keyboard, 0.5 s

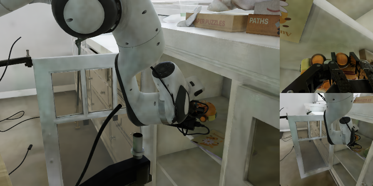R 200 426 913, 39 72 57, -86 6 51, 29. Camera 470, 0 33 94, 100 0 0

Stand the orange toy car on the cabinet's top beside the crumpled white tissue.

> f1 x28
